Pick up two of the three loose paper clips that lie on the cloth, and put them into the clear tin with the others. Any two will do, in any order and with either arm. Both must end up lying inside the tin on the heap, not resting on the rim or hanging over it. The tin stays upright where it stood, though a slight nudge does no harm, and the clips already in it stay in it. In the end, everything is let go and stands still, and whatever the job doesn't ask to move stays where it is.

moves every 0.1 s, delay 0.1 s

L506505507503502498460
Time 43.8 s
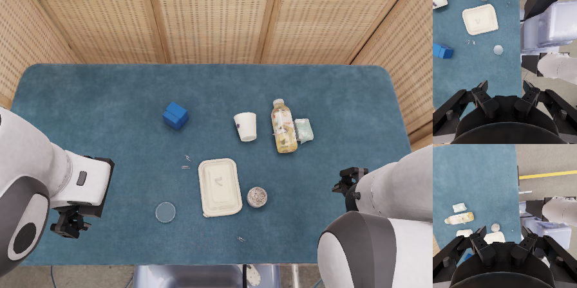C569 R564639266500600501489501401085e553555148 L438644272497600494491494401085e429554159

L511509514507504497460
L517516520505505497460
L518519521501506499460
L519519525499506500460
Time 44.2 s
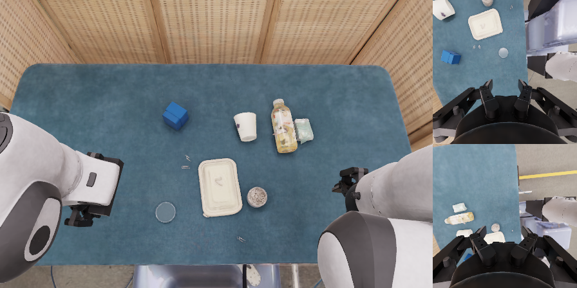C569 R564639266500600501489501401085e553555148 L443648277500600501485500401057e429553162

L519518525500506500470
L518519522500506499479
L517520521500506499489
L517521522500506500500
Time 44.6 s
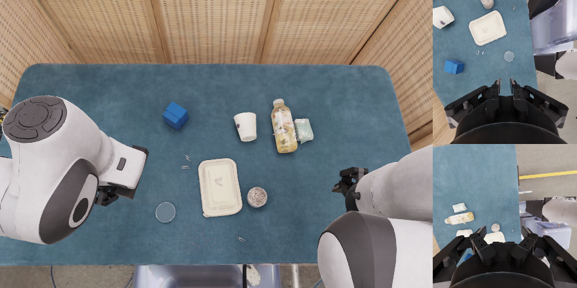C569 R564639266500600501489501401085e553555148 L450656286500600500476500403022e430548177

L518521522500507500500
L517521522500507500500
L516522521500506500500
L515523521500506500500
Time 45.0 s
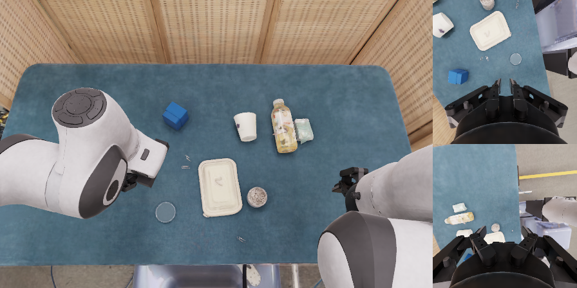C569 R564639266500600501489501401085e553555148 L457665295500600500466500406022e433547192

L516523520500506500500
L516523521500506500500
L515523521500507500500
L515524520500507500500
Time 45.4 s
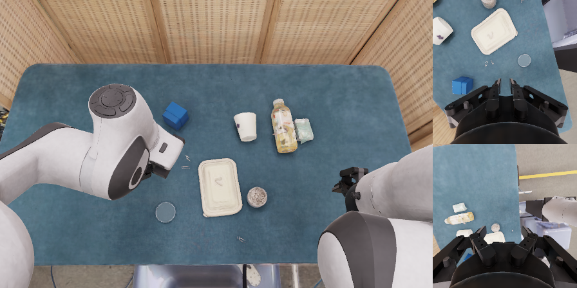C569 R564639266500600501489501401085e553555148 L464675303500600500458500409022e437548207

L514525519500506500500
L514525519500506500500
L514525519500506500500
L514526518500506500500
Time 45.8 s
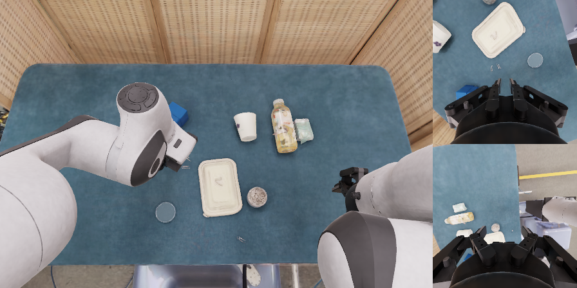C569 R564639266500600501489501401085e553555148 L470685310500600500449500414022e440552221

L513527517500507500500
L512526516501506500500
L510523514501505500500
L507517510500504500500
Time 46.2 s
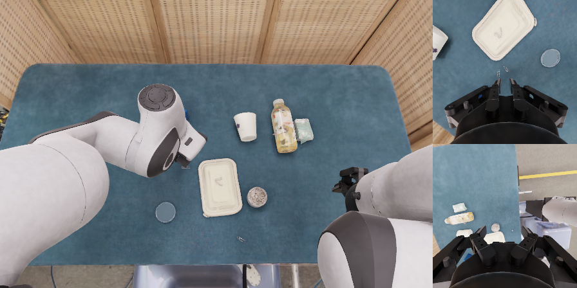C569 R564639266500600501489501401085e553555148 L475696317500600500441500419022e444558232

L505514508500504500500
L504511507500503500500
L504511505500503500500
L503510505
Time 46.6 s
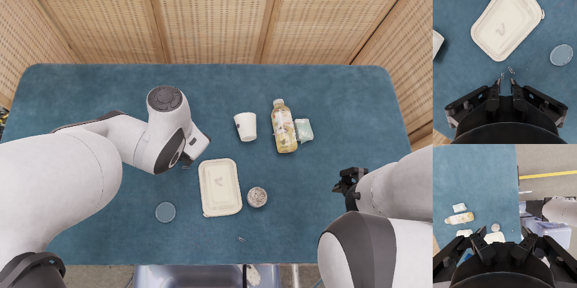C569 R564639266500600501489501401085e553555148 L477701319500600500437500422022e445562238

L502507504500502500500
L501506503
L501506503500502500500
L502508503
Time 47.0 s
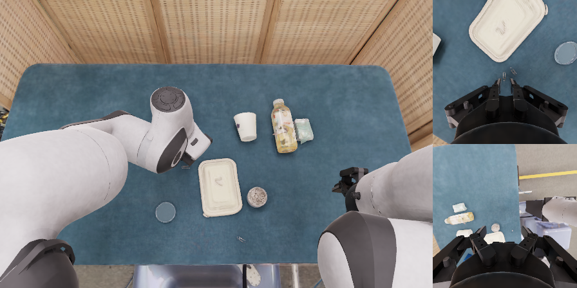C569 R564639266500600501489501401085e553555148 L478704321500600499435499424022e446564241

L502508503500502500500
L502505502
L501501502
hold
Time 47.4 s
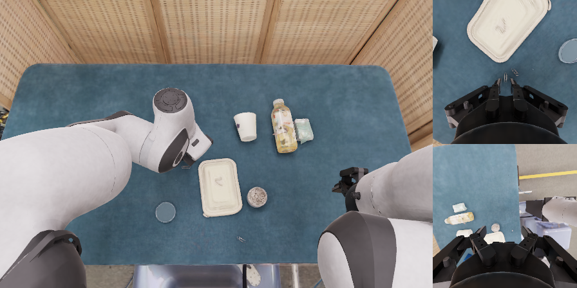C569 R564639266500600501489501401085e553555148 L479707321500600499433499425022e446565242

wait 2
L500503499
L501506498
L501507498501500500500
L502507498
L502506497
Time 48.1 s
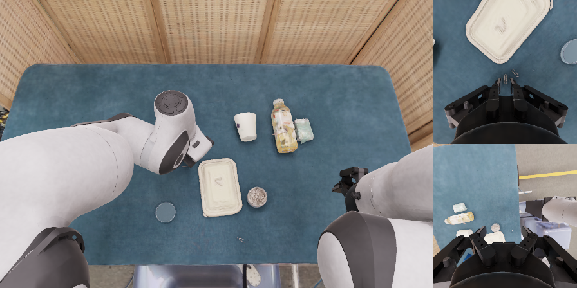C569 R564639266500600501489501401085e553555148 L479708321500600500433500426022e447566243

L501506498
L501505500
L500504501
L500504501
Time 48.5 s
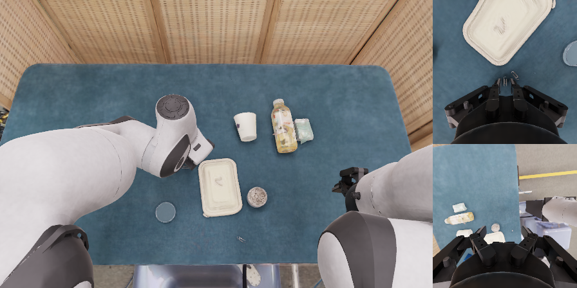C569 R564639266500600501489501401085e553555148 L480710320500600500433500426022e447567244

L500504501
L500504501
L500503501
L500503501
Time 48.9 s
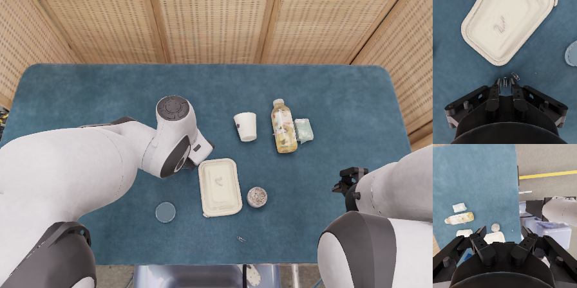C569 R564639266500600501489501401085e553555148 L480712320500600500433500426022e447567245

L500504501
L500505501
L500505501
L500500500
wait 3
L500501500500500500478
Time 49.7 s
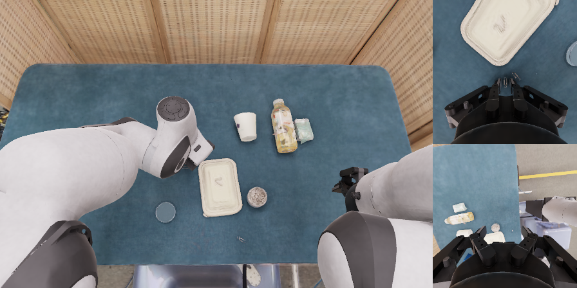C569 R564639266500600501489501401085e553555148 L480712320500600500433500426022e448568245

L500502500500500500478
L500502500500500500482
L499502499500500500491
L499502499500500500493
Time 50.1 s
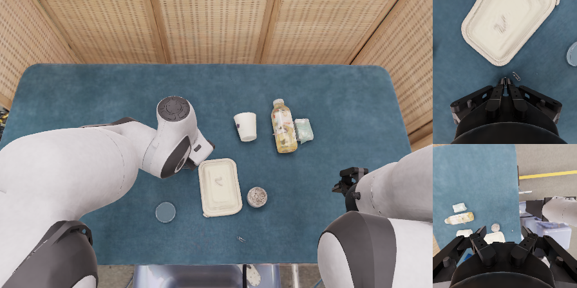C569 R564639266500600501489501401085e553555148 L480712320500600500433500426006e448567245

L499502499500500500493
L499502499500500500493
L499502499
L499502499
L499502499
L500496499499498500493
L501489498499495501493
L508481494499493500493
L516477491500492500493
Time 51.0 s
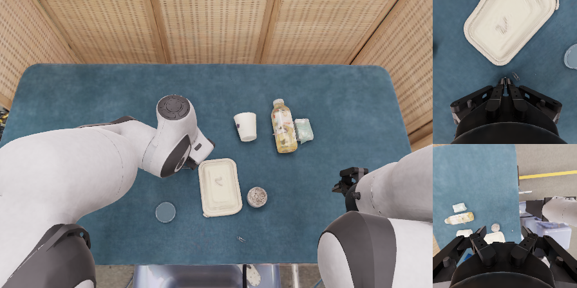C569 R564639266500600501489501401085e553555148 L480709320500600500437500422006e448566243

L522481485499491500493
L523485483499491500493
L525488483500491500493
L525489483500491500493
